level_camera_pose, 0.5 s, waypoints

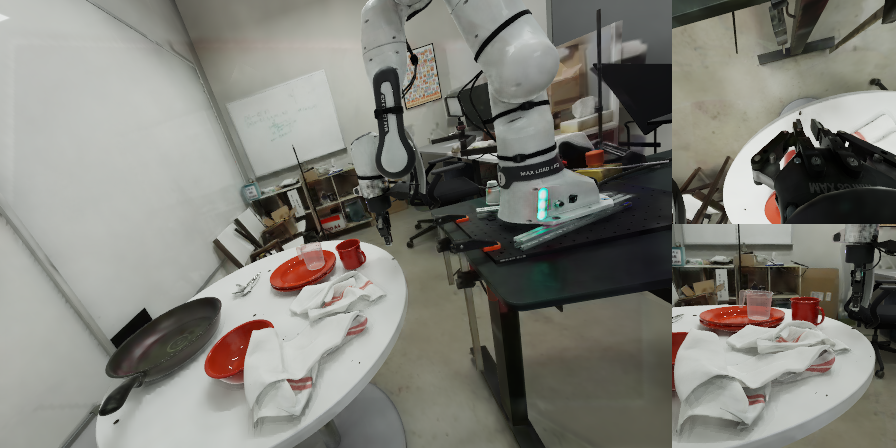R 70 357 787, -1 100 0, -29 0 -96, 22. Camera 428, -9 30 95, 95 30 0
R518589447499600500471500404022

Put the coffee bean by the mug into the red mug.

R517604446500600500471500404022
